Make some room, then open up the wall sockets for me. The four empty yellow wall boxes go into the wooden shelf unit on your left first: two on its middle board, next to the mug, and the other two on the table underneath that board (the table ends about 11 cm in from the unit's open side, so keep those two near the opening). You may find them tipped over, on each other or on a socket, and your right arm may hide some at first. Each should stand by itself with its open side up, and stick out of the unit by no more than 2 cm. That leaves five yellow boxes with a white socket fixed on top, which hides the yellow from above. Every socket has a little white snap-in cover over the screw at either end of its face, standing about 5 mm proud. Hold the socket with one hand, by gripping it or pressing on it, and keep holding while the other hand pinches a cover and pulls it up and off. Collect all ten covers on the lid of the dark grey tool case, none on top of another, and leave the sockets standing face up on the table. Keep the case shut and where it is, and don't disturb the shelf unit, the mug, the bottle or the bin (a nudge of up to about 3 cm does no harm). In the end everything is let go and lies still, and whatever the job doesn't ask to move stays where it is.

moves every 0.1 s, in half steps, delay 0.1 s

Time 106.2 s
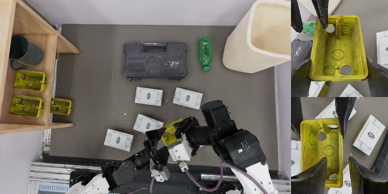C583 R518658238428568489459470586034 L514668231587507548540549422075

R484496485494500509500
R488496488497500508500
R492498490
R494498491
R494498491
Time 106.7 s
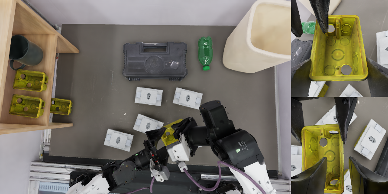C583 R516658237426566488459471587034 L514668231587507548540549422075

R494498491
R495498491
R497494493
R499492496
R498494500
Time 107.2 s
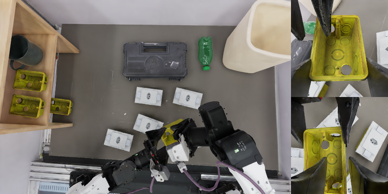C583 R515659236425565487460471587034 L514668231587507548540549422075

R500498500
hold
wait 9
R492506497498498500500 L482502499488490500490
R485510493496498501500 L464502496475480502490
R477514490493498505500 L449502501465468504490
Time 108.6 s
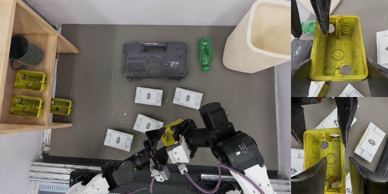C583 R515658236424564488460470587034 L513668231587508550540548422075

R473518489491498506500 L439504510459462503490
R471516491492498509500 L439518522454458506490
R469512492492498509500 L436536527452456508490
R467512492492498509500 L436544529452454510490
R465512492492498509500 L431542534454452508490
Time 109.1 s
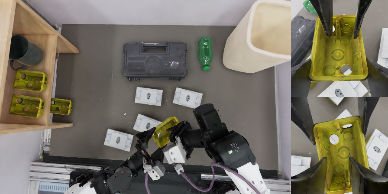C583 R511661233423562483459473587034 L504664233575520564557530424075

R467514492492498509500 L428534538456448506490
R467514492490498508500 L426528538459448505490
R467514494490498510500 L427528536461446503490
R465514494490498510500 L425528535461446503490
R465516492490498508500 L425532533463444502490
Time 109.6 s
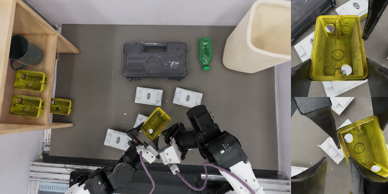C583 R507663231421558479459475587034 L495666239557534575575517436075

R465516492490496508500 L425534533465444502490
R465514492490496508466 L425540533467442504490
R467516492488496508466 L423546533468442507490
R467518492488498508478 L423548533470440507490
R467516490488498508500 L421548531472440507490
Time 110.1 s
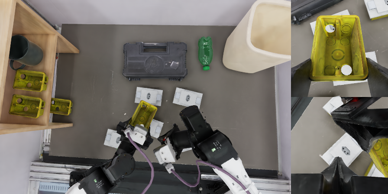C583 R502665229419554475458477588000 L484666246534546582591506459075

R467516490488496508500 L419546530475438506490
R465514492490496508500 L419544530479438506490
R465516492490496508500 L417544530481436507490
R467518490488496508500 L416542528482436507490
R467516490488496508500 L414542529486436510490
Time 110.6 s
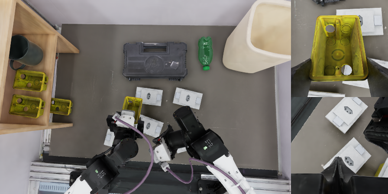C583 R497668226418549470456481588000 L474670253508556583599501490075

R467514492488496508500 L412540527488434510490
R467514490489496506500 L412540527490434512490
R467514490491494506500 L410540527492434513490
R467516490491494506500 L406540526495434515490
R468518488489494506500 L402540523497434518490
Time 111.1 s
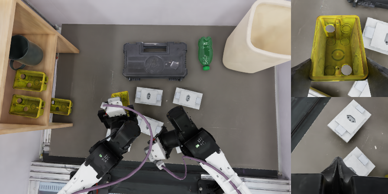C583 R492670224418545465455484588000 L463674260480560577597502524075

R468518488489496506500 L402538523501434518490
R468516488489496506500 L402536523502436521490
R468514488488494508500 L400534523506436523490
R467514490488494508500 L398532523508438526490
R470516488489494506500 L397532522509438528490
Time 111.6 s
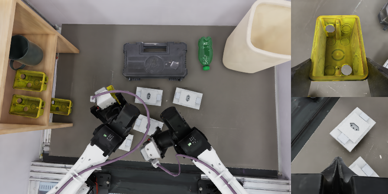C583 R487673222418541461452488587000 L450679267453558566583504556075

R470516488489494506500 L393530520511440532490
R470514487489494506500 L391528521514442535490
R470514488489494506500 L389528519516444537490
R470516487489494506500 L389524521517448542490
R470516487489494506500 L389522521519450544490
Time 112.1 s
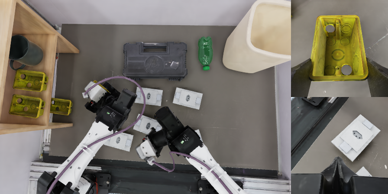C583 R483675220418536456450491586000 L436685274429549551560503580075

R470516487489494506500 L386520522520454546490
R470514488489494504500 L385518520521458551490
R477512492491494505500 L409510508515470543490
R479510492493494503500 L411506511511474543490
R479506494493494505500 L412506513507478540490
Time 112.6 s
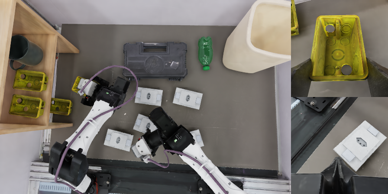C583 R479678218419532451447496585000 L421691282412531535536497593075

R477502494495496505500 L412506515506480538490
R474502495495496505500 L401516511496478534490
R474500495495496507500 L399520506491478529490
R476502496495494505500 L400520513492478523490
R480502498495496505500 L422516504490484521490
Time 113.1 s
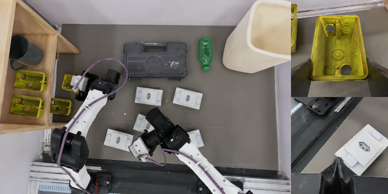C583 R476679216420530448445498584000 L406695287405522523522493597075

R480502497497496504500 L429520498488488520490
R480496500499496506500 L440520493484490520490
R480494498499496506500 L443522492484492520490
R480496500497496506500 L441526488482490519490
R481496503499498506500 L446524484480492519490
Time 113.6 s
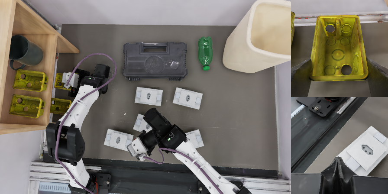C583 R475681215421528446444501583000 L396697290403521516514490599075

R481492503499498506500 L459522480480494519490
R481492503501498506500 L469524478480496519490
R482494501499496506500 L472526475478496519490
R482496501499496504500 L471532470476496518490
R482498501 L467536468476494518490
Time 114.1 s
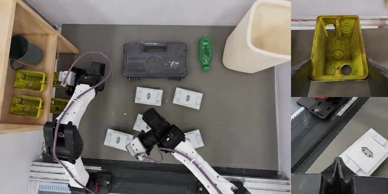C583 R474681215421527445444501583000 L392699292403520514512489599075

R481494503499496504500 L467536468476494518490
R481490503501496506500 L468536464476494518490
R483488505501498506500 L474530465476496518490
R485490503 L476524465476496518490
R487490506 L478520464476496518490
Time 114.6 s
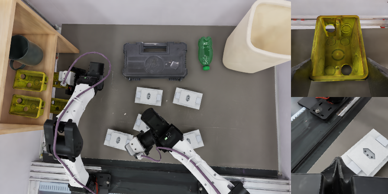C583 R473682214421526444443503582000 L391701293403520513511489599075

R487490504 L478520462476496518490
R489492504 L478518462476496518490
R491494505 L478520462476496518490
R495496503 L480518466479496517490
R498498502 L486512475483496513490
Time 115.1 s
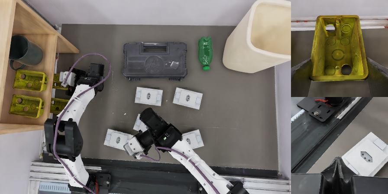C583 R471681214421525444442501582000 L389703290402516511511494599075

L493504484489498506490
L499502492494500501490
hold
hold
hold
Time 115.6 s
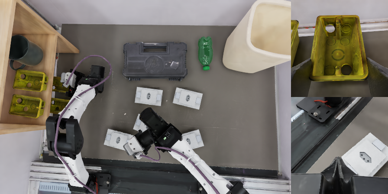C583 R471681215421524444442501582000 L388703288401512510510500600075

hold
R493500505 L502502502503500496514
R486502510 L502502502501500496510
R479502517 L502502502501500496509
R476506518
R474506518 L526482501502506498500
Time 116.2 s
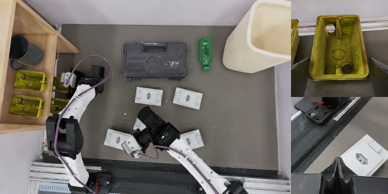C583 R469681216421524444442500581000 L388704288401513510510501600085

R476506518 L549462499502510498500
R481506513 L557456498504512499500
R481506515 L572442493504512489500
R481506515 L581428490506512479500
R481506515 L565428491508508477500
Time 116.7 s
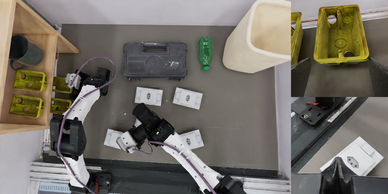C583 R464681219421524443442500581000 L395703286402516514515505599084

R479508515 L567434479506504468500
R479510517 L569446468501502458500
R474512520 L577462455497502449466
R472514519 L581468445496500444466
R474518518 L586474438494502442475
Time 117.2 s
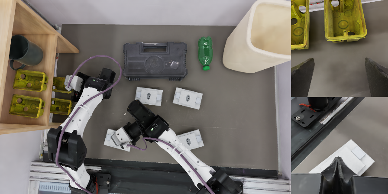C583 R459682222421523443441499581000 L406696282408536516517502598064

R475520516 L586486430490502441500
R477524514 L583498423486502441500
R479526513 L583500423486502441500
R482528511 L583498421486502441500
R484528509 L583496419486504441500
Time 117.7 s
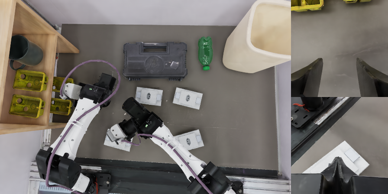C583 R455685224422523442441501581000 L419694271426565513518500598051

R490520508 L582494417486504441500
R494512509 L578494414486506441500
R496506509 L575494412486506441500
R499506508 L571494409487508439500
R499506508 L565492408488508439500
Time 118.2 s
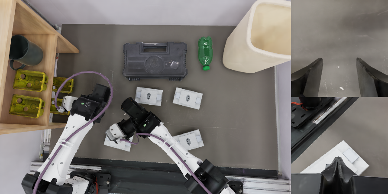C583 R453688224422523442441502581000 L431693256452587507517501598051

R499506508 L561492409489508437500
R499506508 L550490413491508437500
R499506506 L541492416491506437500
R499506504 L536498421492508440500
R499504504 L537502429495508446500
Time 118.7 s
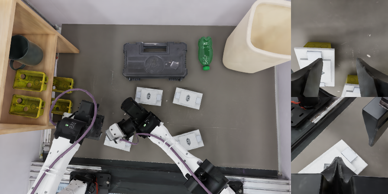C583 R453688225421524443442501581000 L437692238484599500518503598051

L536504444496510453500
L532502467500510465500
L525510484501510472500
L521518494502508478500
L517522495503506480500
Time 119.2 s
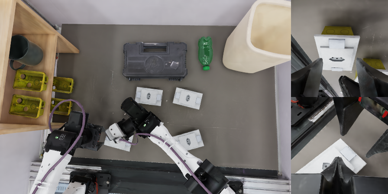C583 R453688226421525444442501582000 L440693228504600495520504598051

L514520499505506483500
L514518500505506485500
L511516504507506485500
L512514502506506487500
L512516502506504487500
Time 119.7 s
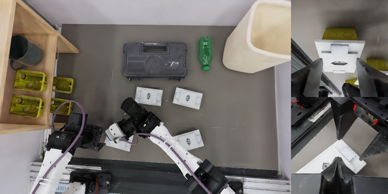C583 R453688226421525444442501582000 L441697226511599494521504598051

L512510502506504489500
L511504504506504491500
L509500506505504493500
L509500506505504493500
L509500506505504493500
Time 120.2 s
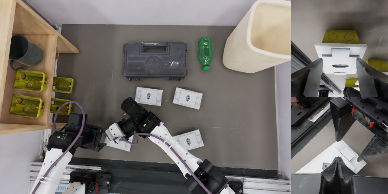C583 R453688226421525444442501582000 L441699225514599494521503598051

L507500505505504493500
L508500503505504495500
L504500503
L504498501
hold
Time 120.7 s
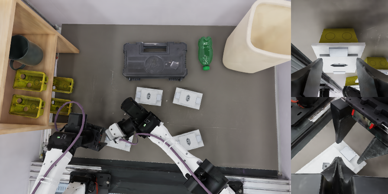C583 R453688226421525444442501582000 L442699226516599496523501597051

hold
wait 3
R490516498503498505500 L500502498
R478532498505498507500 L500504498
R474544495505498507500 L500504498
R477548492505498505500
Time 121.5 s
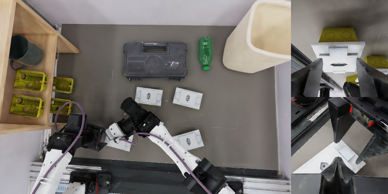C583 R451692226421524444442499581000 L442699226517599496523500597051

R484540489
R491532492
R497526493 L500508502
R501524494 L500514502
R512548490494506487500 L500520502
